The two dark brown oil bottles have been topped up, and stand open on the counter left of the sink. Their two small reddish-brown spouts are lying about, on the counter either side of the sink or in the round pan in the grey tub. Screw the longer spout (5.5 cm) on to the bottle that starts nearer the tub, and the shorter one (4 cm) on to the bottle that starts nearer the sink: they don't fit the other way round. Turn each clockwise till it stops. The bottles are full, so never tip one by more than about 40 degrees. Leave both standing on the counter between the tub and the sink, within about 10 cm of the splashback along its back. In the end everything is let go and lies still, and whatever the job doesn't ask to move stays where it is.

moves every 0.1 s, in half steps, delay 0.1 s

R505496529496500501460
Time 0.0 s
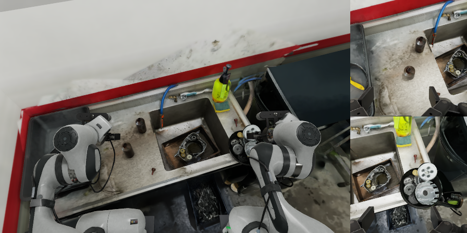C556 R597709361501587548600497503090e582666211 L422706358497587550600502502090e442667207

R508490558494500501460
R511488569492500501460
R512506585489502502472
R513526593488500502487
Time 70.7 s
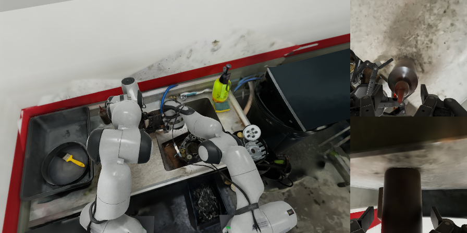C556 R437801430408538494507499400090e552715347 L440781431500600500413500549058e454660324

L500500498500500500460
L500500498500500500460
L500500498500500500462
L500500498500500500476
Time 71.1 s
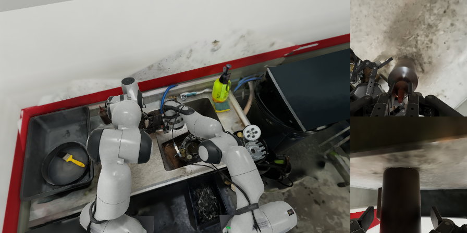C556 R437801430408538493507499400090e552715347 L440781431500600500413500549025e454660324

L500500498500500500476
L500500498500500500476
hold
hold
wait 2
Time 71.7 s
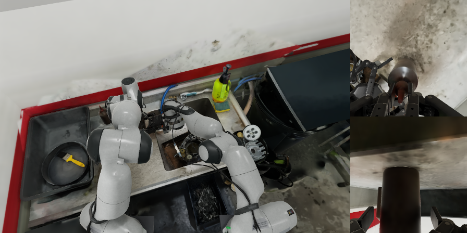C556 R437800430408538493507499400090e552715347 L440781431500600500413500549025e454660324

L499508494
L499514492
L500518490
L498522488
L498522488500538500490
L498522488500574500490
L498522488498606500490
L498522488498620498490
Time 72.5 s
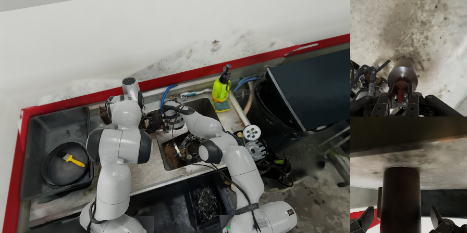C556 R437800430408538494507500400090e552715347 L440781431499600500424499565025e453660324

L498520488498626498490
L498518488499626496490
L498516488498628498490
L498514488498628498490
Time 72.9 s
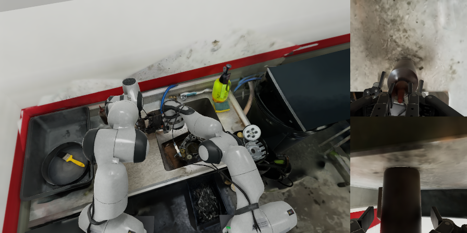C556 R437800430408538494506500400090e552715347 L440782431499600500478499598025e450660324

L498512488498628498490
L500512488498628498490
L500512488496628497490
L498512488496628497490
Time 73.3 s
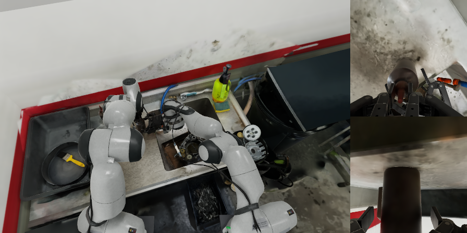C556 R437800430408538494506499400090e552715347 L440782431498600501542500591025e446659324

L498512489496628497490
L498512489496628497490
R500500502500500500460 L498510489496606497490
R500500500500500500460 L499506492499586496490
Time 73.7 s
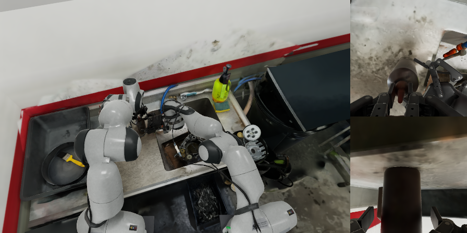C556 R437800430408538494506499400089e552715347 L440782431498600500588501548025e443659324

R500500500500500500460 L499506492498580498490
R500500500500500500460 L497506491498584498490
R500500500500500500460 L497506491498590498490
R500500500500500500460 L499506492498592498490
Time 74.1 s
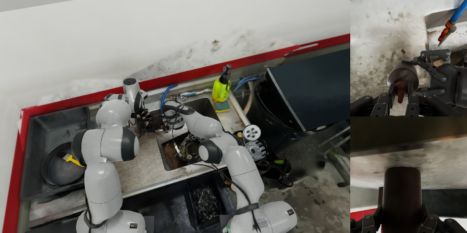C556 R437800430408538494506500400061e552715347 L440782430499600500600501508025e441659324

R500500500500500500460 L499506492498594498490
L497506491498596498490
L499506492498598498490
L499506492498598498490
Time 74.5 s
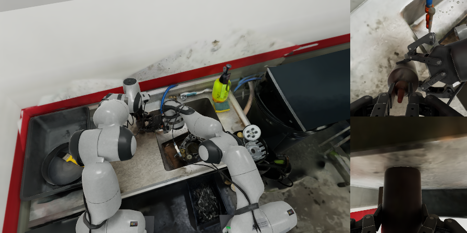C556 R437800430408538494506500400061e552715347 L440782430498600500593502464025e439659324

L499506492498598498490
L499506494499596496490
L499506494499596496490
L501506494499598496490
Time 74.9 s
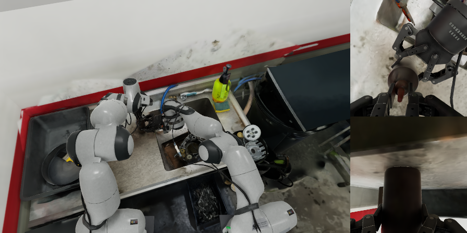C556 R437800430408538494506500400061e552715347 L439782430498600500567501426025e437659324

L502504498498572498490
L504500503499544496490
L504502503499524496490
L506502503499516496490
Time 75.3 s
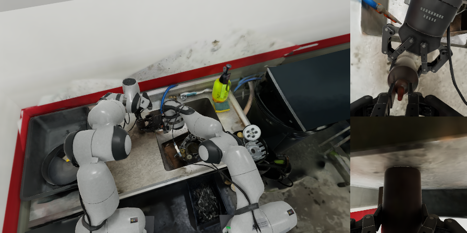C556 R437800430408538494506500400061e552715347 L439782430498600500541501409025e435659324

L506502503499512496490
L506502503499510496490
L506502503499510496490
L506502503499510496490
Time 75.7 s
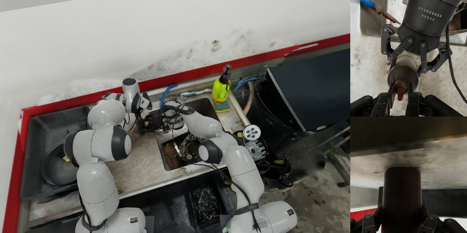C556 R437800430408538494506500400061e552715347 L439782430499600500540501408025e435659324

L506502503498508498490
L506502503498506498490
L506502503
L506502503
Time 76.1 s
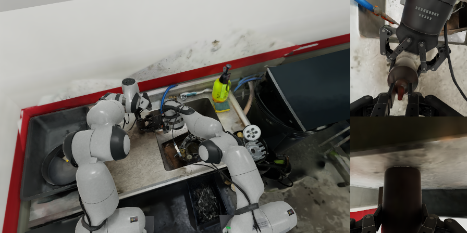C556 R437800430408538494506500400061e552715347 L439782430500600500537500407025e434659324

L504502503
L504502503
hold
hold
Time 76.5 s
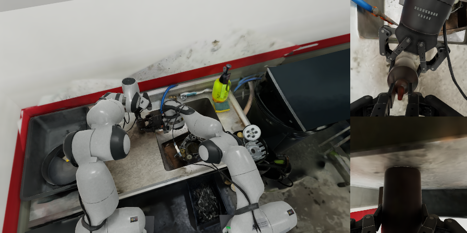C556 R437800430408538494506500400061e552715347 L439782430500600499536499407025e434659324

hold
hold
R498500498500500500529 L502500500
R498500498500500500529
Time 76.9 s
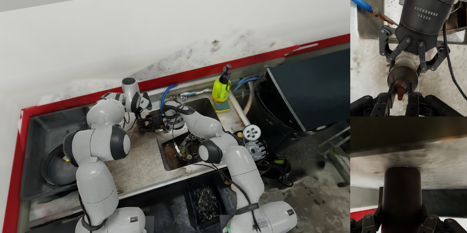C556 R437800430408538494506500400061e552715347 L439782430500600499536499407025e434660324

R528498501500500500529
R559496502500500500521
R560494502500500500508 L494500499
R573484502 L479482517
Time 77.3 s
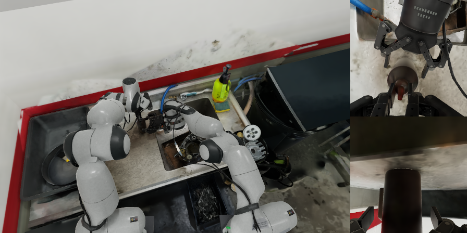C556 R440801431408538495506500400090e554713348 L440782430500600499535499406025e434660325

R573474498 L465462537
R570470494 L457448550
R570466494 L446446568
R570462492 L438452577
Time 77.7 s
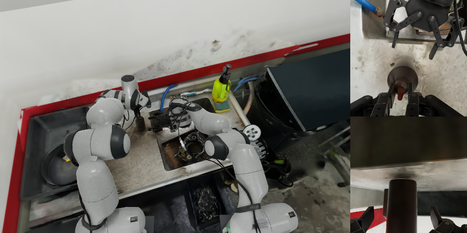C556 R450800433408539495505500400090e559708349 L437779434500600499535499406025e433661326

R568460491 L437460583
R568456491 L435474586
R568454491 L436482591
R566452491 L436486591
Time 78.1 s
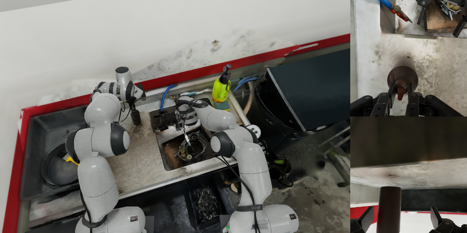C556 R460796433408539495505500400090e565701349 L429774444499600499536499407025e431667331

R548464490 L441494587
R530474489 L448498578
R514486490 L456500568
R504492490 L464498557
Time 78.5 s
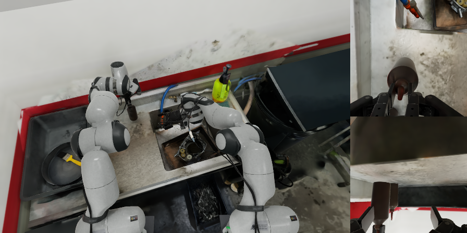C556 R467791433408539495505500400090e569696349 L421775454500600498536498407025e429678339

R503494494 L468494547
R503492496 L476488536
R502492498 L479488529
R504492501 L482490521
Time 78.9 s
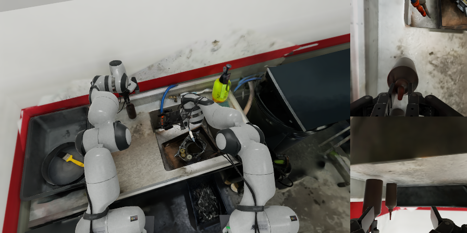C556 R466791432408538494506500400090e570695349 L418778460501600498536498407025e428686343

R504494501 L485492518
R504498501 L485494516
L485496514
L485494514
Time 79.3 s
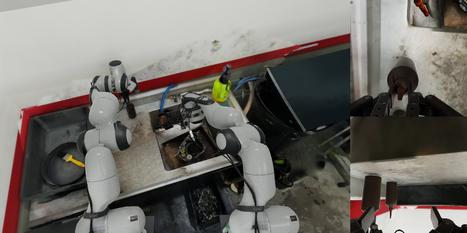C556 R467790432408538494506500400090e570695349 L417780461501600498536498407025e427689344

L486490512
L486484510
L486480508
L489480506
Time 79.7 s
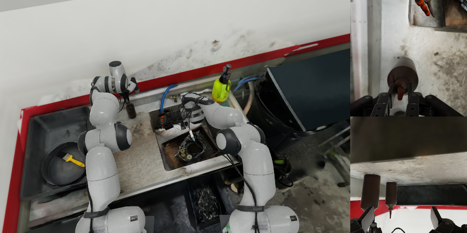C556 R467790432408538494506499400090e570695349 L417781462501600499536498407025e427691345

L489480506
L489480506
L491482505
L495486503
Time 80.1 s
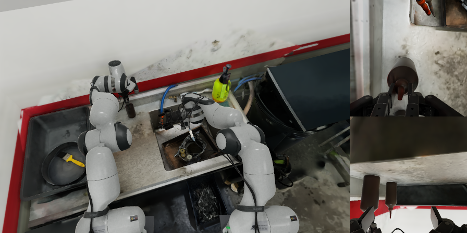C556 R467790432408538494506499400090e570695349 L416780463501600499536499407025e427691345

L500492502
L502498498
hold
hold
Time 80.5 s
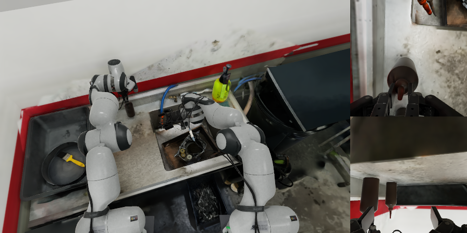C556 R467790432408538494506499400090e570695349 L415779463500600499536499407025e427691345

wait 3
L500510498
L500518498
L500520498
L502518500
